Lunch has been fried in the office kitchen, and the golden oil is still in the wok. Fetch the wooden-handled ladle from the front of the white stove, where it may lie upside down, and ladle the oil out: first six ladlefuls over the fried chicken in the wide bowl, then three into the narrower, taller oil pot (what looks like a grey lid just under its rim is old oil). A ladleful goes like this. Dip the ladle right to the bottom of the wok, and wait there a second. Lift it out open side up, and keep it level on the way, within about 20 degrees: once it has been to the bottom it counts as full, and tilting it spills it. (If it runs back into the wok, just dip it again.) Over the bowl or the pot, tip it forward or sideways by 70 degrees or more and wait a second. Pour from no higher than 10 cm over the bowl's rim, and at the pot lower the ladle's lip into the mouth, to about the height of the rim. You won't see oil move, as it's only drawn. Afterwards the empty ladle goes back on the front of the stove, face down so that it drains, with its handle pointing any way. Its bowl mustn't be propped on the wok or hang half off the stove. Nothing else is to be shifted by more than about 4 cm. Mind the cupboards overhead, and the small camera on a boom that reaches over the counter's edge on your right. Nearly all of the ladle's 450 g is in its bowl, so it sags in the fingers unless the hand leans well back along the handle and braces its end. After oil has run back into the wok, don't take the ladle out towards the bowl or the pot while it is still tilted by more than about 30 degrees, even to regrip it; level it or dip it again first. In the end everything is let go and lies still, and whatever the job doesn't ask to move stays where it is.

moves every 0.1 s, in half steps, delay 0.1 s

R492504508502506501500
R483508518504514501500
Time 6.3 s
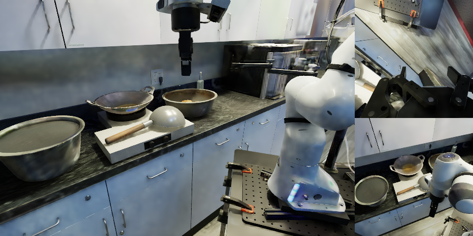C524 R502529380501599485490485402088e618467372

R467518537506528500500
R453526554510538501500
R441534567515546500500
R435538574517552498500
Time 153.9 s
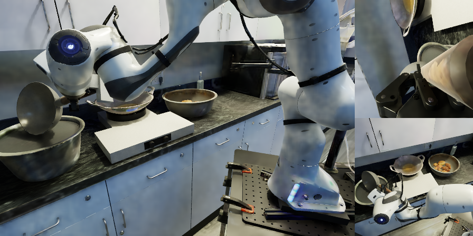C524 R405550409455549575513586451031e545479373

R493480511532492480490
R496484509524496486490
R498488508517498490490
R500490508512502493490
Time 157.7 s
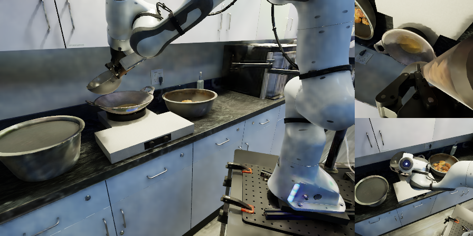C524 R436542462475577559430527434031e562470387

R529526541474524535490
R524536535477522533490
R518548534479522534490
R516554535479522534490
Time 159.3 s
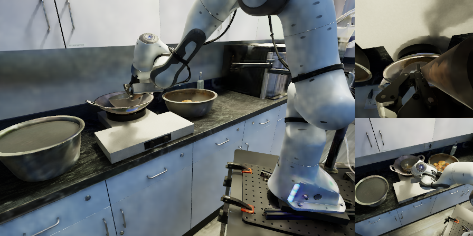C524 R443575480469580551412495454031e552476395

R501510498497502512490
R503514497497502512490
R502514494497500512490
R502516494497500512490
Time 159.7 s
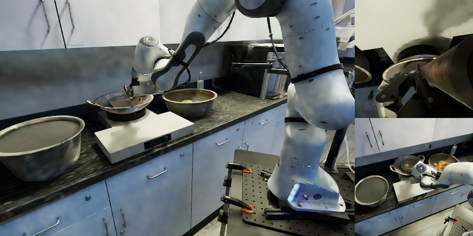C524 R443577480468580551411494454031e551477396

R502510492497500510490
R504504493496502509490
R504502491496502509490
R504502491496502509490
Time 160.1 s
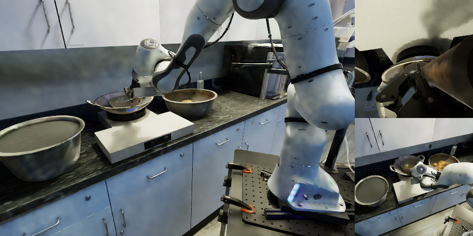C524 R443578480467579551412494453031e551477396

R504502491496502509490
R504502491496502509490
R504500493496502507490
R506500493
R506504493
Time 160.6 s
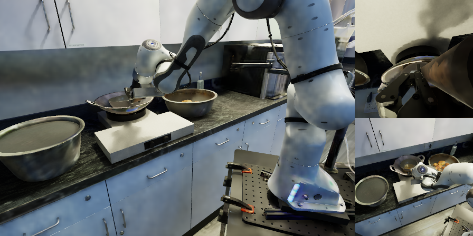C524 R443579480465579551412490454031e551477396

R506506493
R506506493
R505506495
R505506495
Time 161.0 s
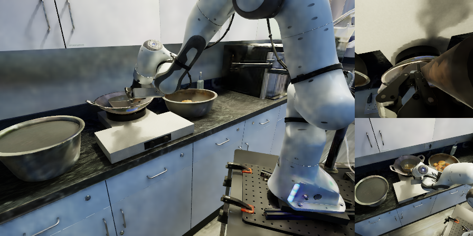C524 R443579480464579551412489454031e551477396

R505506495
R505506495
R505506495
R505506495
R505506495
R505506495
R505504495
R503504497
R503502497
hold
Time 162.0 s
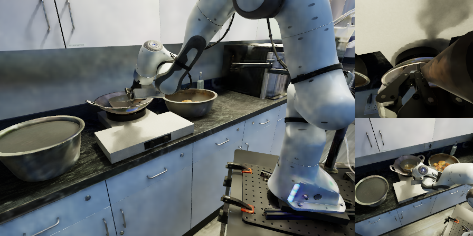C524 R443580479465579550412490454031e551477396

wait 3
R501494502
R501488502
R501482502
R501478502
R499474502
R498470501
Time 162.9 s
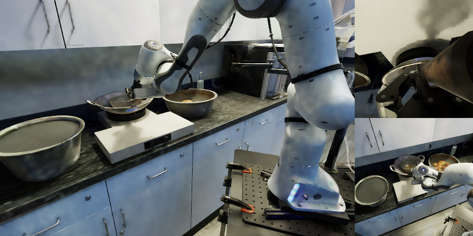C524 R444579479465579550411490455031e552477396

R497470503
R495468503
R493468504
R492464506
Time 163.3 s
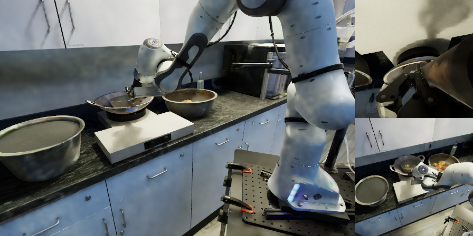C524 R444578478466580550411490455031e553476395

R490462506
R490462506
R490462508
R490462508
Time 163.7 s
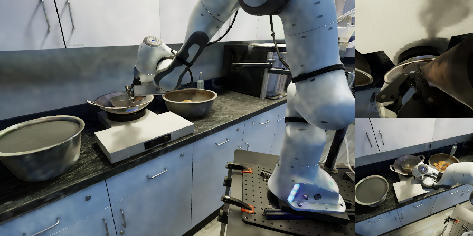C524 R444576478466580550411490456031e554475395

R490450508
R490436508
R487406501501494502490
R483382495501492502490
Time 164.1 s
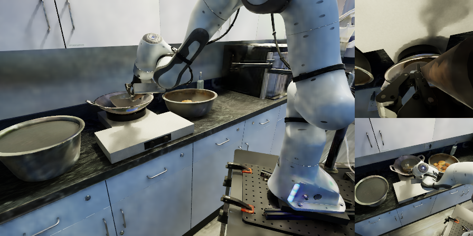C524 R445572478467580550411490456031e556474394

R474358472503488503490
R465346453503484503490
R457366437505482503490
R453392428505480503490
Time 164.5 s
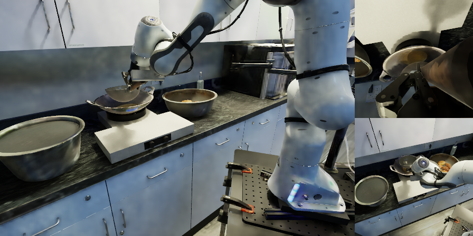C524 R443558472464580549413490452031e562470392

R450418425505480503490
R458444448503484503490
R459458446503482503490
R457464443503482503490
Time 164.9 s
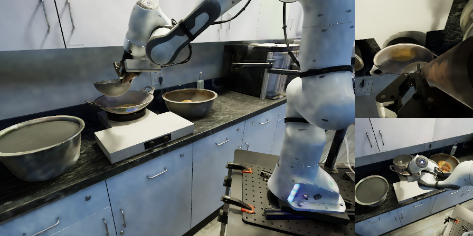C524 R437548460459579547417490445031e567468388

R452466429505478503490
R460466442503482503490
R457470437505480505490
R457474437505480505490
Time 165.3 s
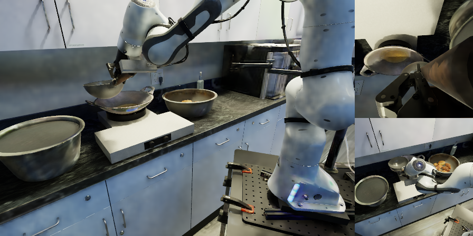C524 R433548450457579544421490440031e567468387

R451476429507478506490
R457476445507480506490
R451478442506480508490
R446482438506478510490
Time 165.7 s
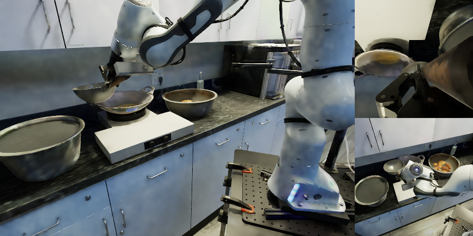C524 R429549438454579540426491434031e566468385

R440488430506476510490
R446488446506480510490
R441492443506480510490
R435496441506480510490
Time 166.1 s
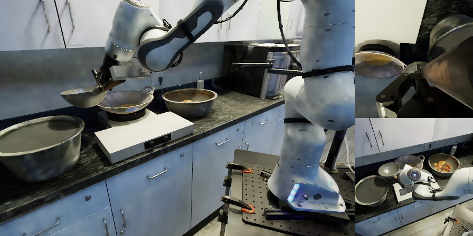C524 R425550429450578537431491428031e566468384

R429500434506478510490
R435498448506482510490
R430500444508482508490
R426500443510480509490
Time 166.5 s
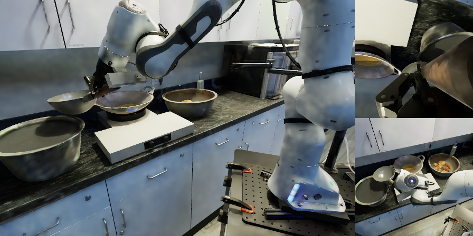C524 R421554418447578534438492422031e563469383

R417500437511476507490
R422494450508480508490
R420496452518476503490
R419496454528472497490
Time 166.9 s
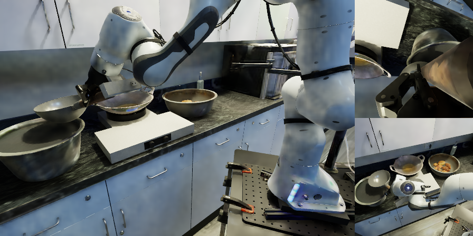C524 R417557409445577532445495417031e559470381

R428490468523476498490
R435488481529478491490
R442484493537478487490
R447476505544478483490
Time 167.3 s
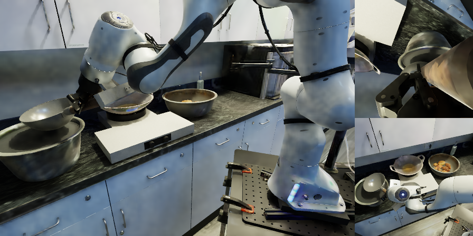C524 R412561403446576535456510411031e555473379

R450474508546476481490
R453470512549476480490
R456468517549478480490
R459468520549478478490
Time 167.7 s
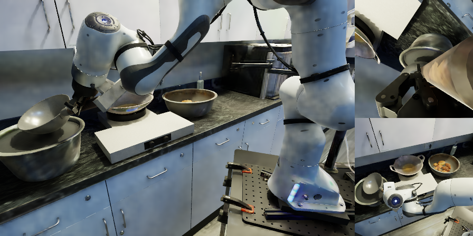C524 R411560403451574546468534412031e552474378

R459466520549478478490
R459464522550478476490
R459464522550480476490
R459462522550480476490
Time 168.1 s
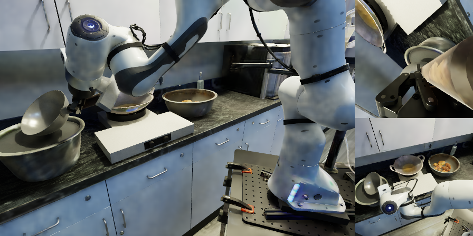C524 R411558405455569557481554418031e550475376

R459462520550480476490
R459460520550478476490
R459460520550480476490
R460458518550480476490
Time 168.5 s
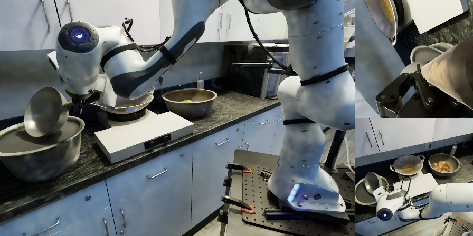C524 R410555407457559568499575434031e548477374

R460458518550480476490
R459460514543482478490
R460462512538484481490
R462464511535486484490
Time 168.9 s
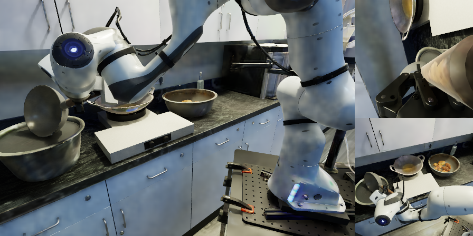C524 R409552409458551575513585449031e547478372

R462464511533488486490
R465470507525492490490
R467474506516496494490
R467478506511498499490
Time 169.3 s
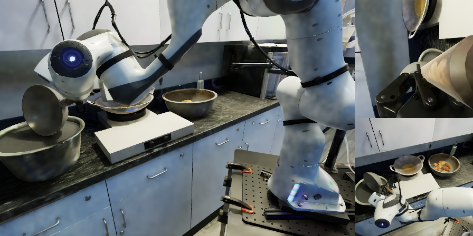C524 R408550410457545578522589460031e546478371

R467478506508498500490
R469478506508498502490
R470480504508498502490
R472482503506498502490
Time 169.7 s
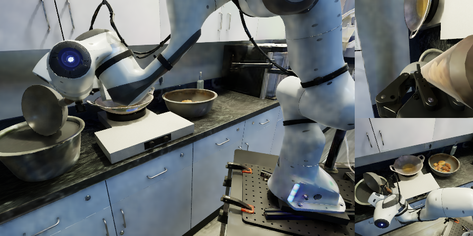C524 R407549410457544579523590463031e545479371

R477486500
R485490500
R494494500
hold
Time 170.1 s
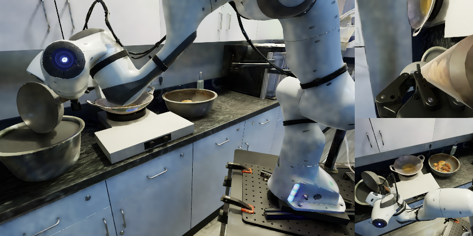C524 R404547410456542579523591465031e543480370

hold
R504500501
R504500499
R504500499
R504500499
R504500499
R504500499
R504500499
R504500499
R504500499
R504500499
R504500499
R504500499
R504500499
R504500499
R504500499
R504500499
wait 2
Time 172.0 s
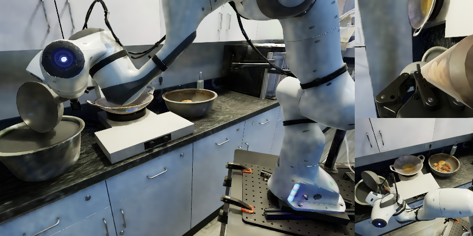C524 R404547410456542579523591465031e543480370

hold
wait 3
R511488499500504500490
R521474499
R550462499502510501490
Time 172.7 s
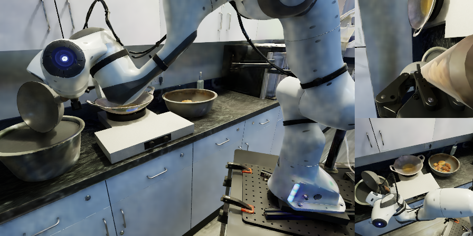C524 R405547410456542580523591465031e544479370

R573458497502516501490
R582462495502516501490
R593474494499518502490
R601486494499520504490
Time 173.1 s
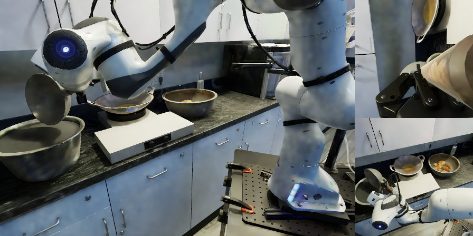C524 R413540410461540583521592466031e549476370

R609494494499522504490
R584498495497518503490
R586504494499518504490
R588506496499518504490
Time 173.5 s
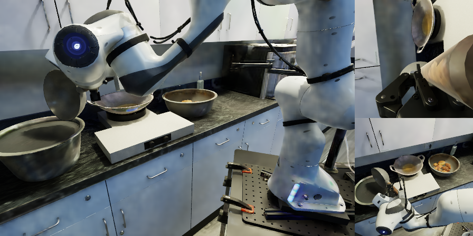C524 R426538410468539587517592465031e557472370

R600508496501522504490
R580508496499518504490
R582508495499518504490
R585510498501520504490
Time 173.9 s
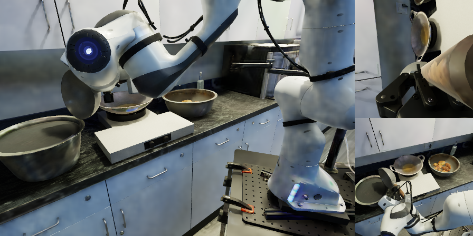C524 R438539409476537589513593465031e562469370

R598514499501522504490
R577512498501518502490
R579516500501518502490
R584518504501520502490
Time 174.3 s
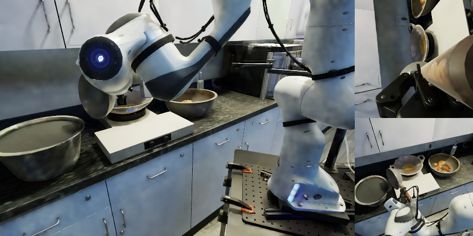C524 R451542410484536592510593465031e567467371

R594522506503524505490
R576518503503520505490
R575522505503520505490
R577528508503520503490
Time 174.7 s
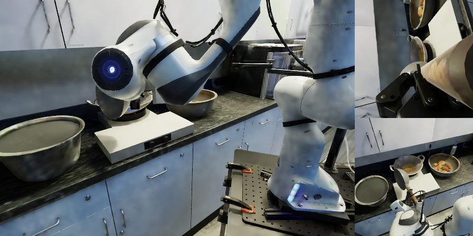C524 R461545411492535593506594465031e569467371

R586534510503524503490
R568526508503518503490
R566534509503518503490
R565542511503520503490
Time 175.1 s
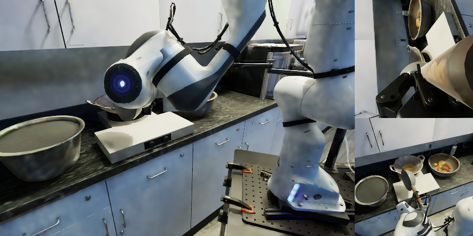C524 R471550413500534594503594466031e571466372

R571552515503522503490
R555542512503518503490
R545552516504516501490
R540562521504518501490
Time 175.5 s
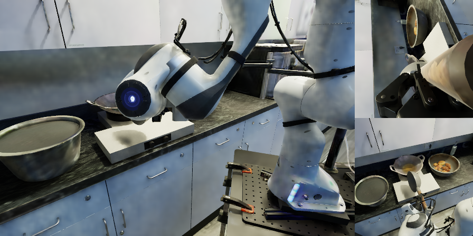C524 R481558415507533594500594467031e570466372

R536564522504518501490
R529574522504516501490
R522580520504514501490
R512576516501512502490
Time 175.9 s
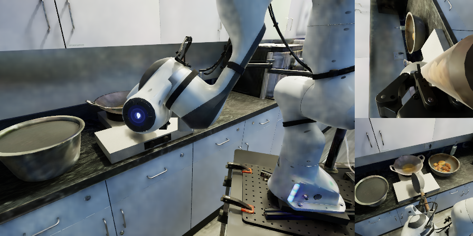C524 R487566417513531594499595469031e566468371

R507570514501510502490
R496546509503506497490
R484526506505504489490
R470510503511500480490
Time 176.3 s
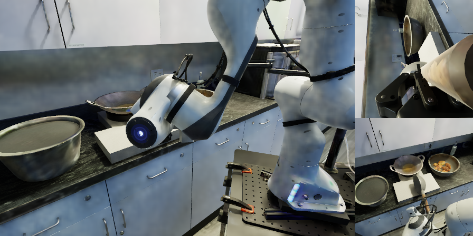C524 R488574418514530594499595470031e561470370

R458498501515496473490
R445494498520492462490
R438496494526490455490
R433500488530490450490
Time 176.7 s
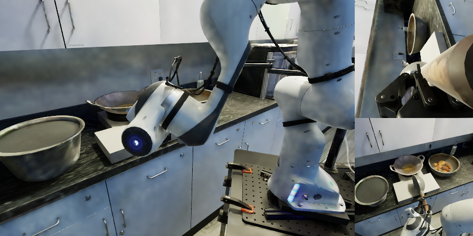C524 R484573419514522597514596476031e555473367

R431506486530490448490
R430512484532490449490
R430516484532490449490
R429520487532490449490
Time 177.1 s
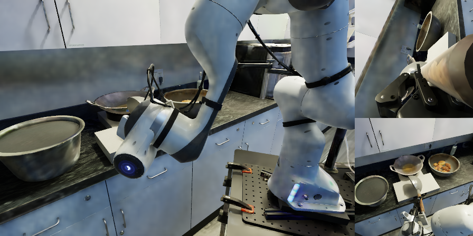C524 R476573417510506599539592491031e546480362

R428524491532492449490
R429526496530494450490
R434528499528496456490
R444528500524498463490
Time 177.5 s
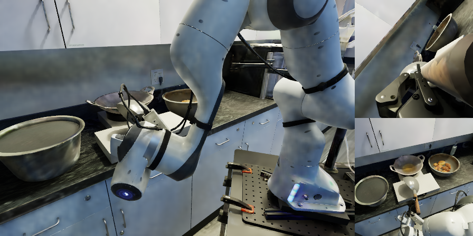C524 R467574415503491600559580505031e538487358

R452528502521498468490
R460526502517500474490
R464524503514500477490
R468524504514500479490
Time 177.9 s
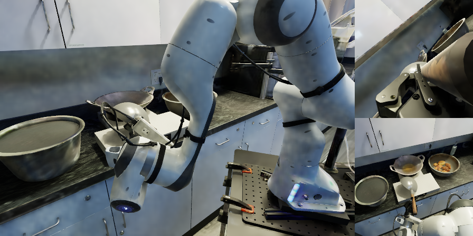C524 R462576415499483598569571513031e533493356

R474522505511502482490
R476522506511502482490
R476524506511502482490
R478522506510502486490
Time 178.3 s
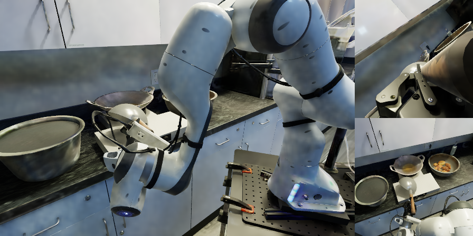C524 R460577415497480598573566516031e531496355

R481522508509502490490
R488520507506502493490
R490518508505502495490
R490518506503502495490
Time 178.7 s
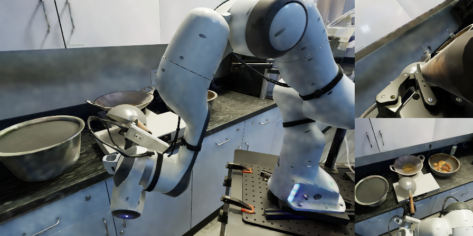C524 R458577415495477597575563518031e530498355

R492516506503504495490
R492516506
R497514505
R499512504
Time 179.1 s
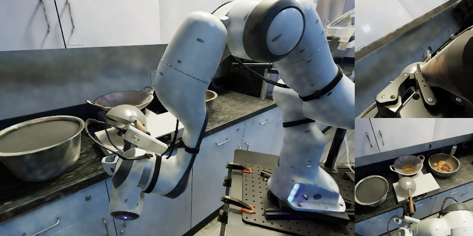C524 R457578415496476597577562519031e529499354

R501510502
R503506503
R504504501
R506504502
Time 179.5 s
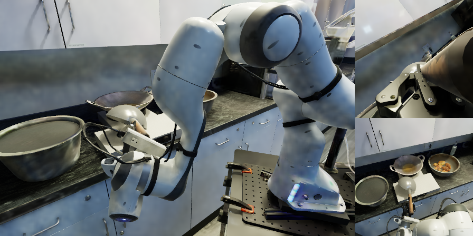C524 R457579415496475597577561519031e528501354

R506504502
R506504502
R506504502
R506504502
R506504502
R506504502
R506504502
R506504502
R504504501
R504504501
R504504501
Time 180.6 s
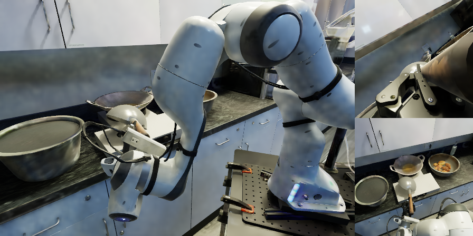C524 R457579415497475597577561518031e528501354

R504504501
R504504501
R496510499498500506514
R490516497496502514506
R480530489495502528506
R466534479498502539500
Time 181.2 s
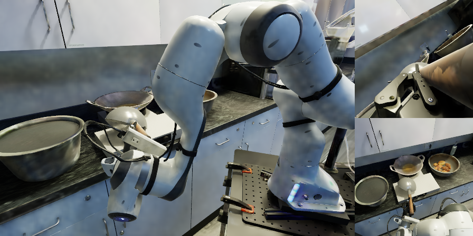C524 R458581415498478598576564516037e528501354

R458540472500504548500
R454548469502504554500
R459554468506504557500
R465558470509504560500
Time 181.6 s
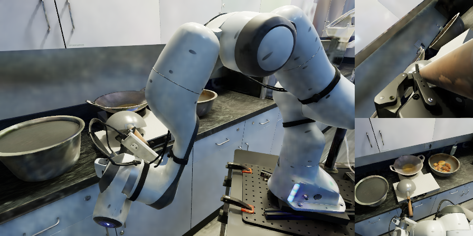C524 R455588412506485599558581509037e525507352

R472564474515502560500
R480568474520502559500
R485568477524502552500
R487562480526502544500
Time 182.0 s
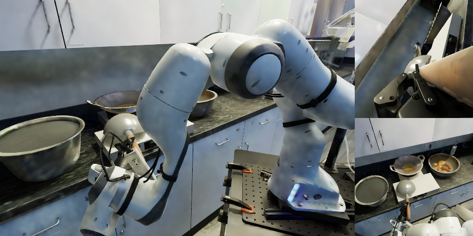C524 R454597410511487599536593508037e521516351

R486548482526500534500
R486536484526500528500
R485520486525498523500
R487508486525498521500
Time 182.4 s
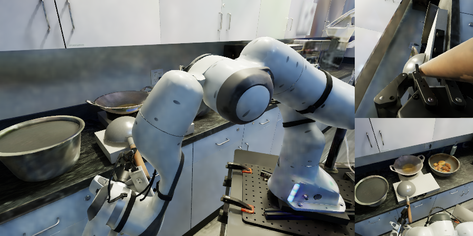C524 R454608409514485598522597512036e518527350

R487500486525498517500
R489492487523498514500
R489490487524498512500
R489490487524498512500
